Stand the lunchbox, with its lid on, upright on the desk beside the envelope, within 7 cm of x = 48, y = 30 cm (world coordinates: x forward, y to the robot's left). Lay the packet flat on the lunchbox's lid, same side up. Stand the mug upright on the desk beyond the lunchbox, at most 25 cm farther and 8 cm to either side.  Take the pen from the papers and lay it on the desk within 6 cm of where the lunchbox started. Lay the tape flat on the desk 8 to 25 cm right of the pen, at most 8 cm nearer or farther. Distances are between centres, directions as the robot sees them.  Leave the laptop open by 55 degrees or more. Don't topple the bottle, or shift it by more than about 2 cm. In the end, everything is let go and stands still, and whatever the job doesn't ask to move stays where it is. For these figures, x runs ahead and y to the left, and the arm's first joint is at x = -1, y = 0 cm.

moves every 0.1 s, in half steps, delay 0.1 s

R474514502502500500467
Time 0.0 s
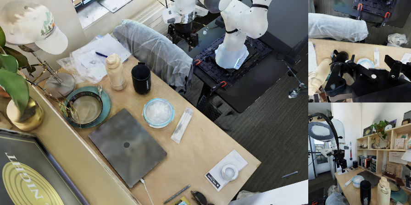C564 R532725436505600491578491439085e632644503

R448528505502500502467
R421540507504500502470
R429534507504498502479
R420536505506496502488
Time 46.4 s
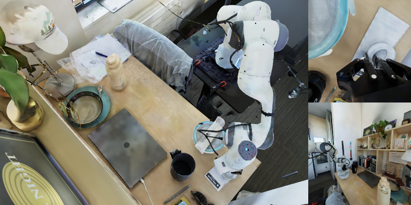C564 R584804308500600500590500457014e597676409

R506500502
R504452502
R502406502
R498362506500508500490
R495334510500516500490
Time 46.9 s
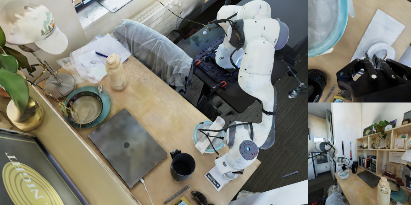C564 R584799308500600500590500457014e597673410

R482332529500526500490
R471342546500534498490
R458380565500536498490
R449416579500536500490
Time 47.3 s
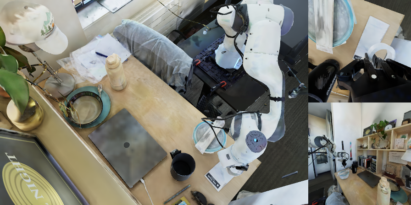C564 R581775309500600500585500448014e598663418

R446440585500534500490
R466466566500524500490
R465476568500522498490
R461482570498524498490
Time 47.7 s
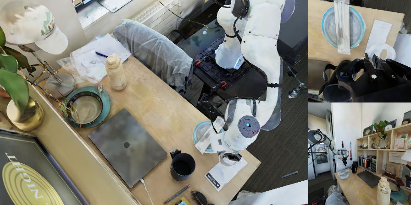C564 R573766318499600501578501437014e598655427

R451484579498526498490
R460484562498522500490
R458488561496520500490
R456494563494520500490
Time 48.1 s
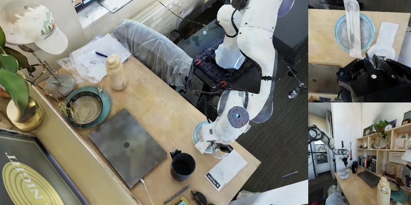C564 R565765328500600503571502430014e597652432

R449498569494522500490
R458498553492518499490
R456500553492518501490
R454502555490520501490
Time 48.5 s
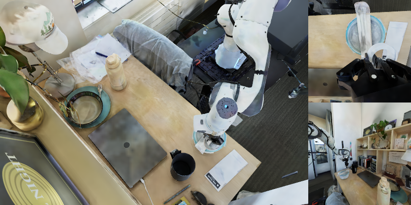C564 R558765337500600504566503425014e596649437

R448506563492520501490
R459502549492518501490
R457502551492518501490
R452502553490518501490
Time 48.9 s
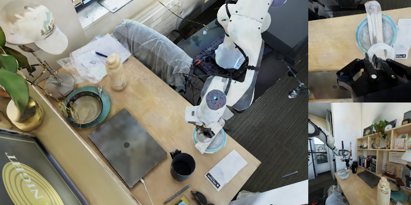C564 R550767346500600504560503420014e595647441

R446504561490520501490
R457502547490516501490
R455502551490516501490
R453502551490516501490
